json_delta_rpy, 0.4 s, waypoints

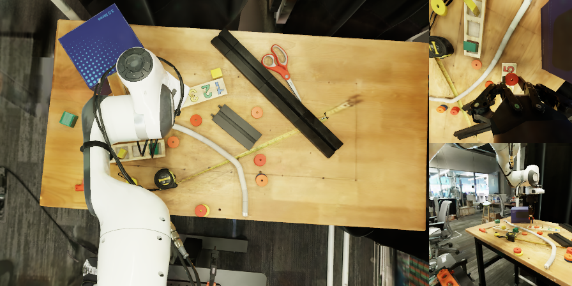R 717 114 87, 1 0 -100, 91 43 0, 36. Camera 547 -51 1023, 6 1 -100, 12 -99 0

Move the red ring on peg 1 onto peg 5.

{"arm": {"position": {"x": 2.2, "y": 0.6, "z": -2.7}, "rotation": {"roll": 0.4, "pitch": 0.3, "yaw": 0.7}, "grip": 0.00}}
